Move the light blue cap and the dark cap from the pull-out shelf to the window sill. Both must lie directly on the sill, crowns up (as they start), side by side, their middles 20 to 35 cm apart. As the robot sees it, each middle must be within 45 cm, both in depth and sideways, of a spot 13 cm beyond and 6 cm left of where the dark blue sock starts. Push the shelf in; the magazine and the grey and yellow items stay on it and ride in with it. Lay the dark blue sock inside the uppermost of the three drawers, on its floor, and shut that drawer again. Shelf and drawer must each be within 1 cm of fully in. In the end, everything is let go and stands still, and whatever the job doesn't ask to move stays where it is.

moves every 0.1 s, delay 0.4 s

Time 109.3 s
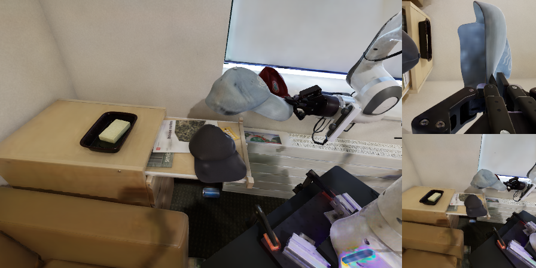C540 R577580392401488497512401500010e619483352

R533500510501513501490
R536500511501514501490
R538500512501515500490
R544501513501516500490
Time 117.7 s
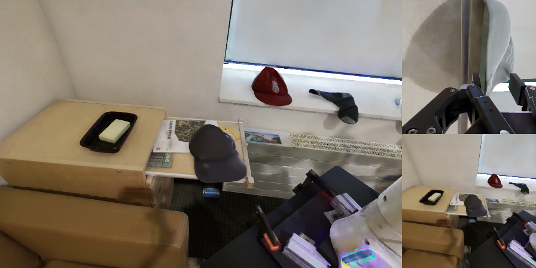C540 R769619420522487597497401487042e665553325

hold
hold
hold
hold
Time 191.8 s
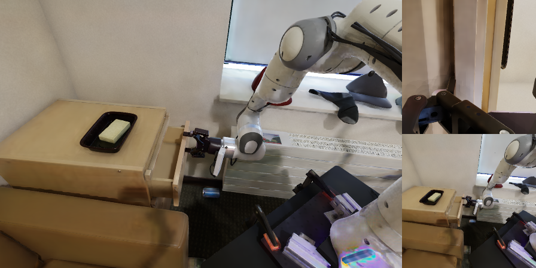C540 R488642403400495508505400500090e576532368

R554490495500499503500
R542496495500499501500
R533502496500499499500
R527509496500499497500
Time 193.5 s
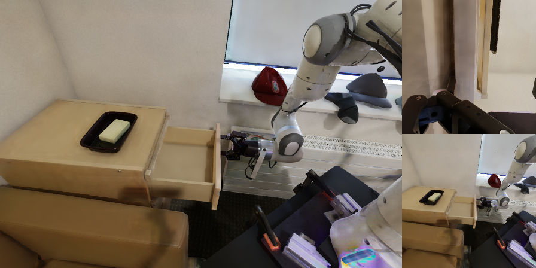C540 R525643401400498508502400500090e591527370

R494514493
R493512495
R494509497
R496506500
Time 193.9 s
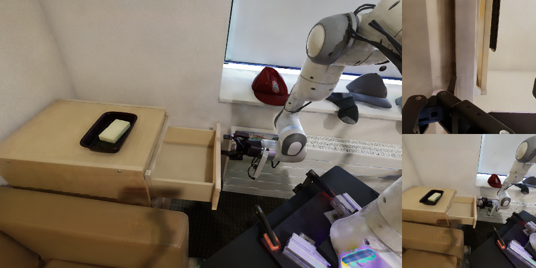C540 R528643401400498509502400500090e593527370

R498504501
R499502502
hold
hold
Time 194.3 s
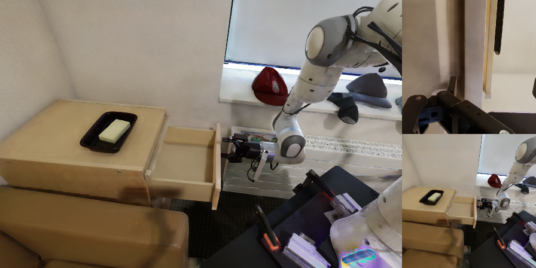C540 R527645399400499508501400501090e593529370

hold
hold
hold
hold
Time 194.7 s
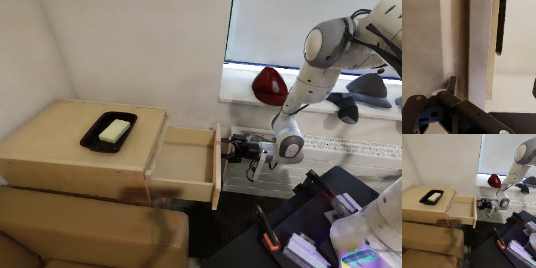C540 R526646400400500507500400500090e593530370

hold
R516499499
R530499498
R541487500499499496500
R547473502499499493500
R548452507499499488500
R547433510499498483500
R546423510499497479500
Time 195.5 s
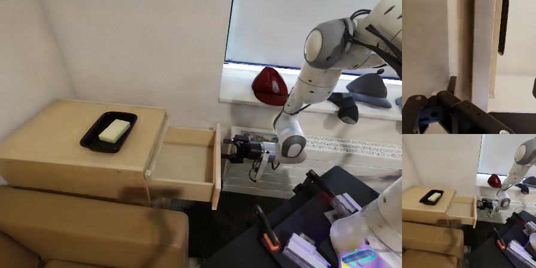C540 R530648399400502506498400500090e593529370

R543419507499497476500
R541421503499497475500
R540425500499497475500
R542433499498499475500
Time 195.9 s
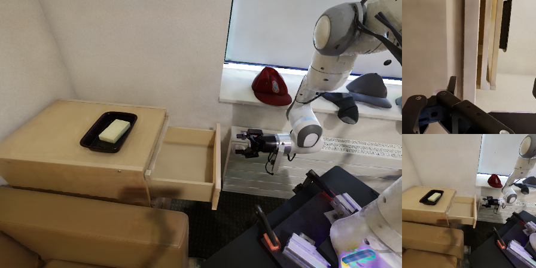C540 R545640403401514504486401500090e595517369

R545439500498500476500
R549447503498502478500
R552452504498503479500
R556460507497504480500
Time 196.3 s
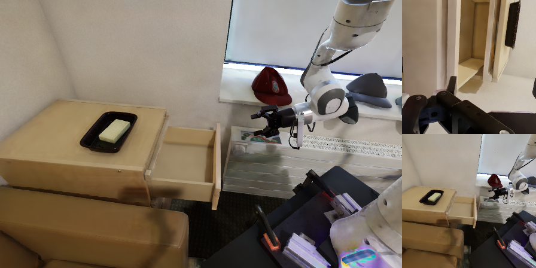C540 R560620409408538499462408499090e592491360

R558466509497505480500
R560473512497506481500
R562478515497507482500
R565483519497508482500
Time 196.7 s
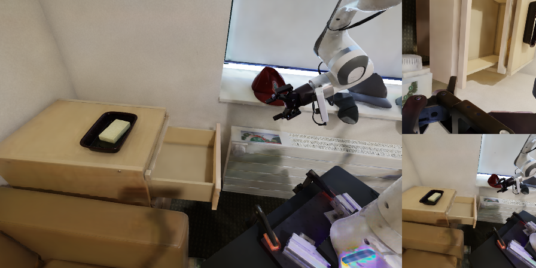C540 R575605413420559498441419500090e590474349

R568488522496509482500
R569491524496509482500
R570493525496509483500
R572496526496509482500
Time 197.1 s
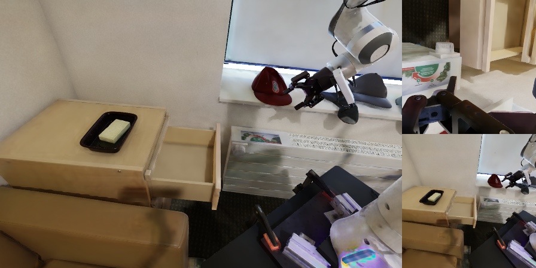C540 R595597418433574501426433505090e592468343

R574499527495509482500
R575500527495509482500
R576501528495509482500e509523523
R578502528495509482500e512526525
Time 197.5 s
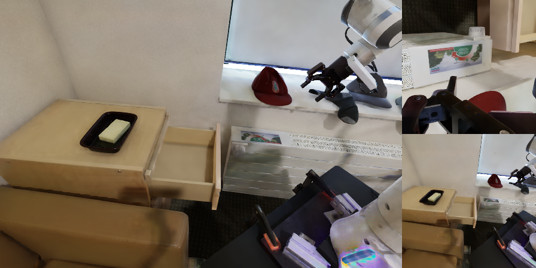C540 R615592425447585505416447514090e593467342

R579501528495510482500
R578503527495510483500
R577505526495509483500
R571513524495507484500
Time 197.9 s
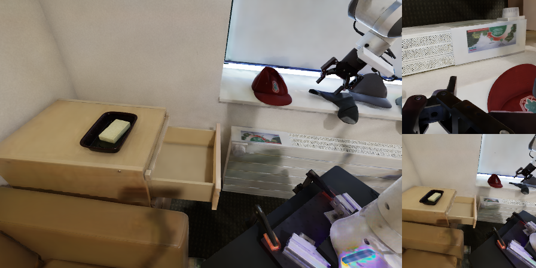C540 R636590433464593507410464523090e594471347

R566520522495506486500
R558530518495505488500
R552537515495503489500
R548543512495502490500
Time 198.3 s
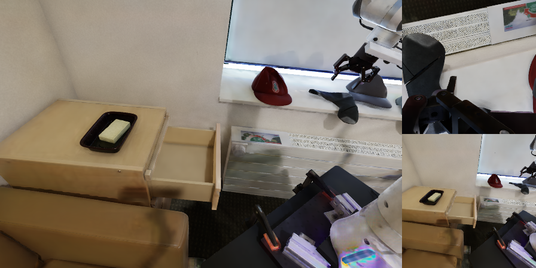C540 R657588441481598507408480533090e597478353

R545546512495501491500
R533535508496501494500
R523523506497501497500
R514512503
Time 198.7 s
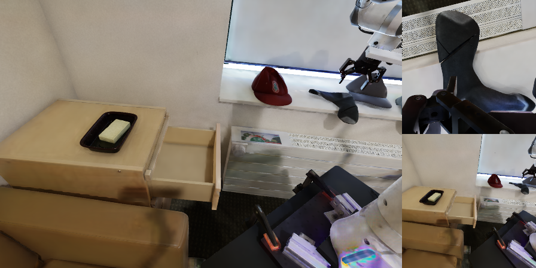C540 R672594446493600504407492537090e601488359

R510505502
R508503499
R507503497
R506504496
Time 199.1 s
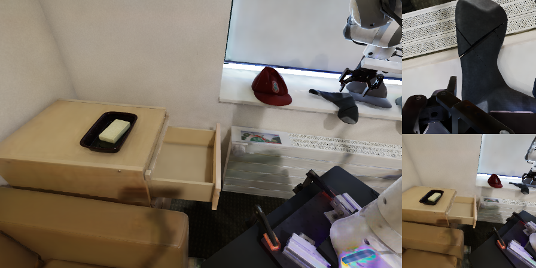C540 R679603449500600500407500537090e603498364

R503504497
R500503498
R497501500
R496500500
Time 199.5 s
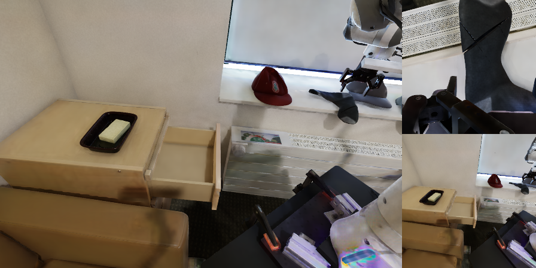C540 R681603449501600500407501537090e605499364

R497500500
hold
hold
hold
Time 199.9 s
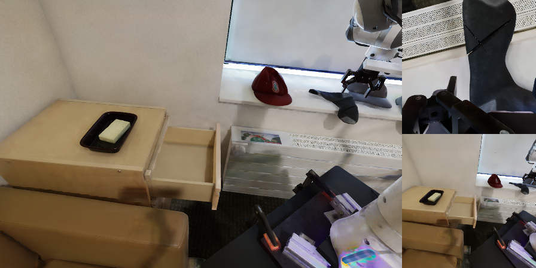C540 R682604449500600500408500538090e607499364

R500510500
R501520501
R501529502
R503534505
R505536508502501499500
R507536510503502499500
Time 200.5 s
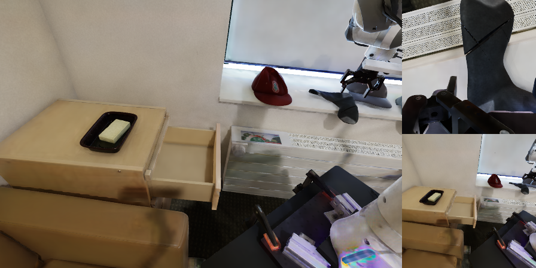C540 R681605449499600500407499538090e607500365

R506525511504502499460
R505515511504501499460
R504505511505501500460
R503500511505501500460
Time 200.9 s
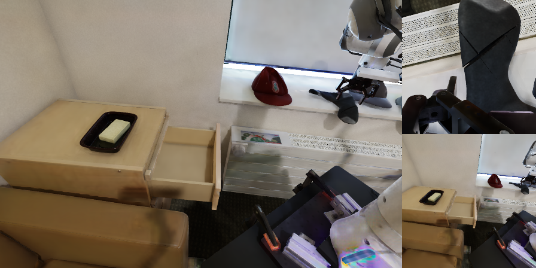C540 R681614448499600496407501537090e607505366

R503499509505501500460
R503500508505501500460
R503501505504501501460
R502501503502500501461
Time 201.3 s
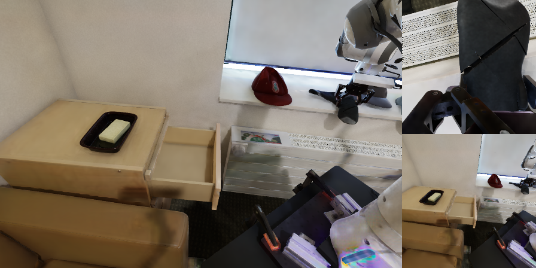C540 R681619448500600496407502538063e608509367

R501502501501500501465
R500501500501499500465
R499501500500499500465
hold
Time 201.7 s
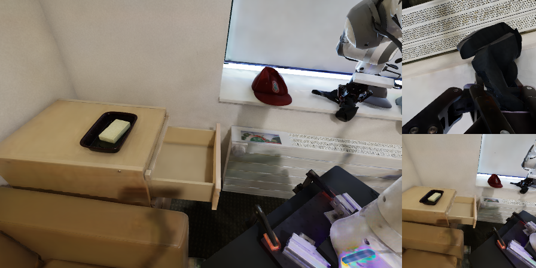C540 R682619450500600499408500539036e608509367

hold
hold
hold
R499488500
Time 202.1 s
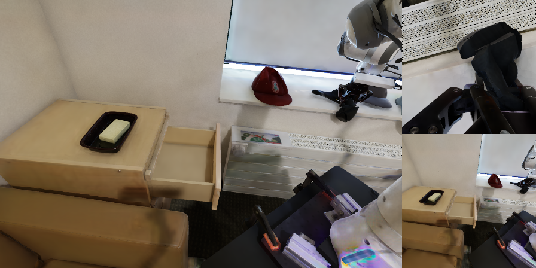C540 R682619450500600500408500539035e609509367

R499475500
R499456499
R499439499
R499424495
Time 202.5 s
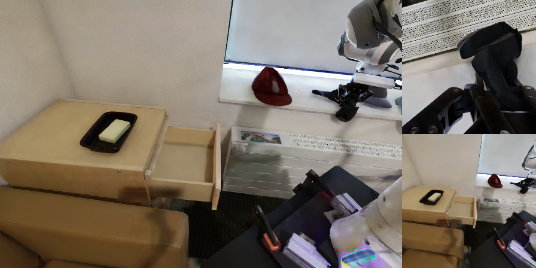C540 R682619450500600500408500539035e609509367

R497417492
R496416489497500500490
R495418487496501500467
R495420485496501500467
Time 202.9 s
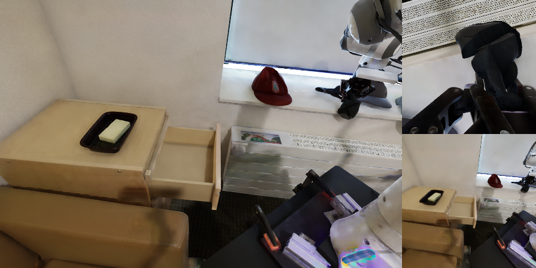C540 R683611453500600503408499539035e609505366

R495422485495502500467
R496443486495503500490
R496464487495503500490
R498483487495503499490
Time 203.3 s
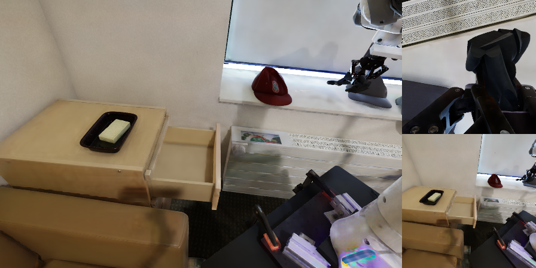C540 R683588454500600504407498537033e608495362

R499493487494503499490
R499495487494503499490
R499494487494503498490e499495497
R500493491496503498490
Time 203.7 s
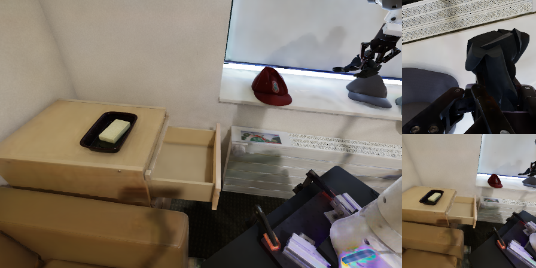C540 R682573454499600505407497536033e607489359

R499493495
R497494498
R498495499
R499498499
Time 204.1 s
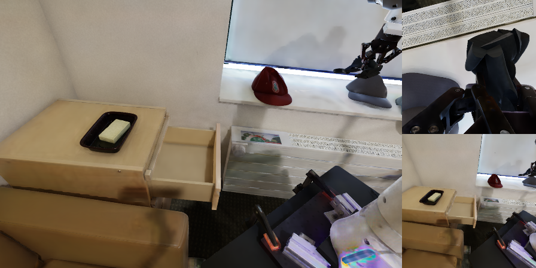C540 R683573451500600501407499538033e607488359

hold
hold
R499502499
R499502499
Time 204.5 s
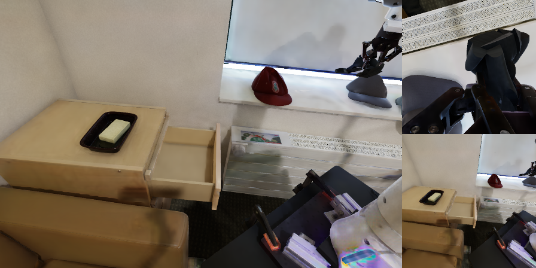C540 R682571450501600500408501539033e607488358

R499502499
hold
hold
hold
R501499501
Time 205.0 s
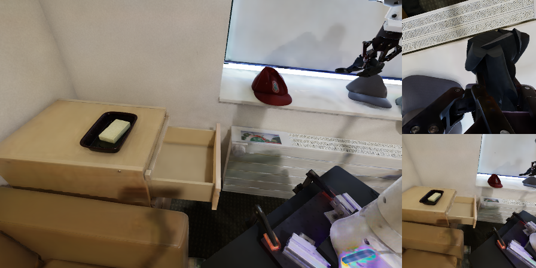C540 R682571450500600500408501539033e607487358

R502500502
R502500502
R502501502
R502501502
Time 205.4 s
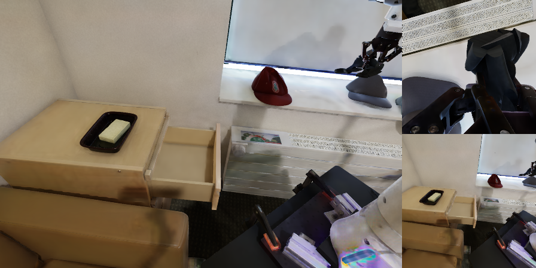C540 R682571450500600500408500539033e607487358

R502501501
hold
hold
hold
hold
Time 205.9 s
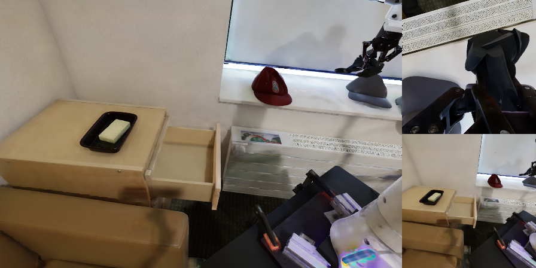C540 R682571450500600500408500539033e607487358

hold
R487501494
R473501488
R460500482
R461497482
R458495477
R459494474
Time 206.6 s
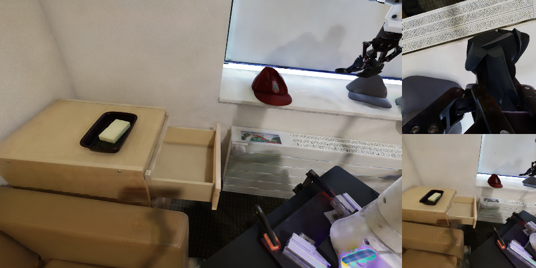C540 R682572450500600500408500539033e606486358

R457495470
R464495474
R463495473
R462495473
